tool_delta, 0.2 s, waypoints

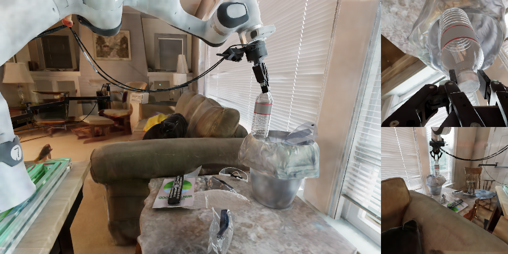R 281 32 704, 30 94 -17, 52 -1 86, 32. Camera 483, 0 25 97, 100 -2 0

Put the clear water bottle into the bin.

R485529474496499507468
